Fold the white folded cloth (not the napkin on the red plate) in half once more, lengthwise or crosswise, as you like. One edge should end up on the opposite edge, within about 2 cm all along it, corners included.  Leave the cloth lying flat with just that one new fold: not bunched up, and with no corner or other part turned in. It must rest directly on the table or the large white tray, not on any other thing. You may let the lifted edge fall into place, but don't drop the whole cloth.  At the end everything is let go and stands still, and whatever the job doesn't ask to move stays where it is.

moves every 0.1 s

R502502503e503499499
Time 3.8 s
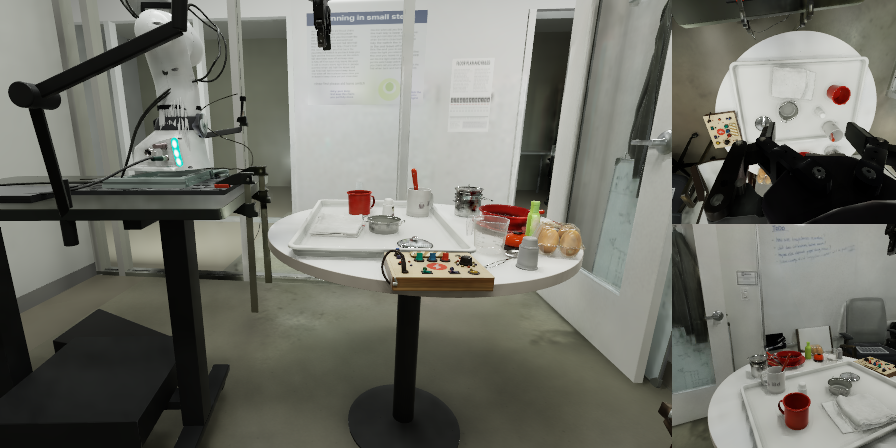C514 R493452512506599511510488599089e371364514

R509509510502499500500e512497498
R518520522505499501500e527494497
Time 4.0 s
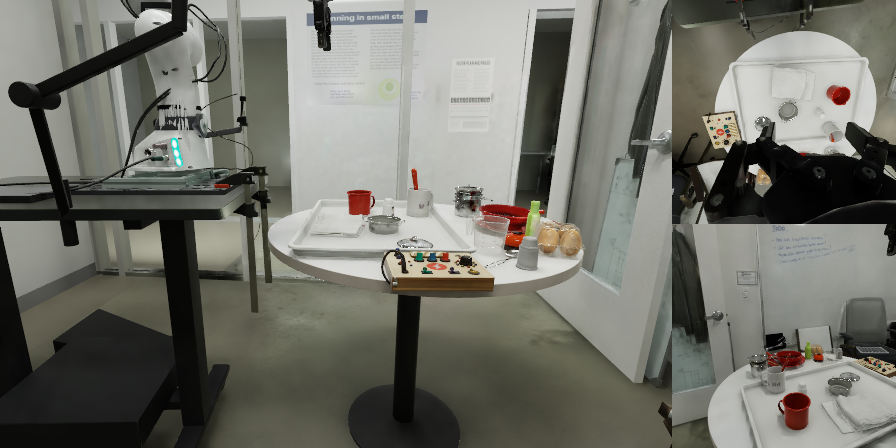C514 R493452512506599511510488599089e371364514

R530533536507498502500e545492496
R539548547509498503500e563491497
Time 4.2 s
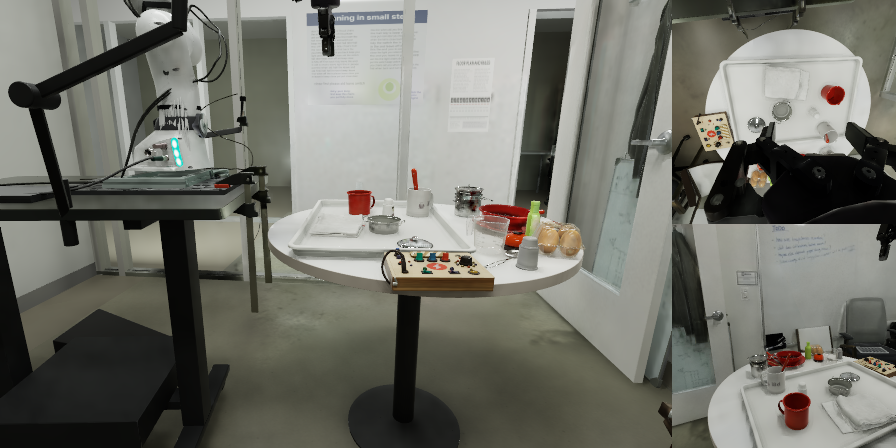C514 R497457519505599516509484598089e377363513

R546563556510499504500e580493501
R549576560509500505500e594498509
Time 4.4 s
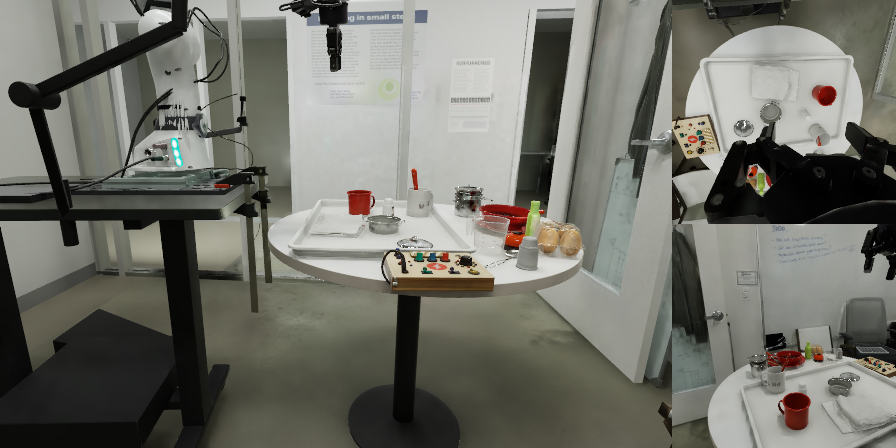C514 R502466528504598521510479597089e387362513

R548589562507501505500e603505519
R544601560505502505500e608515530
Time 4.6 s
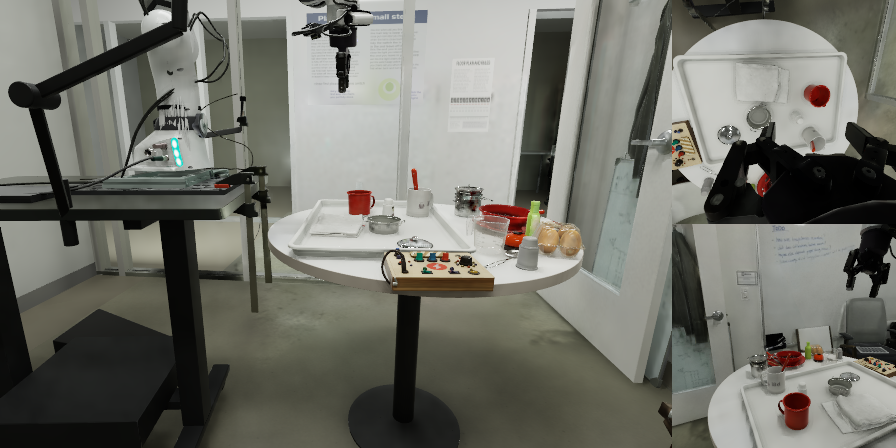C514 R506475535502597524511476597089e396361514

R536611556501503505500e608526540
R527618549498504505500e603536550
